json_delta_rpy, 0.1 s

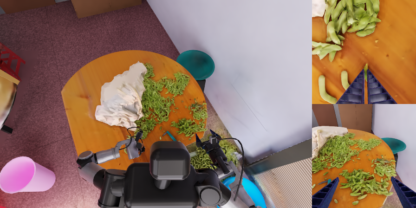R 346 -313 224, 93 27 -25, 28 -96 1, 103. L 306 139 18, 33 -11 -94, -32 -95 0, 7. Camera -81 44 1408, 48 -3 -88, -1 -100 2

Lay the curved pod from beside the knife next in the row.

{"left": {"position": {"x": -0.2, "y": 0.1, "z": -1.4}, "grip": 0.05}}
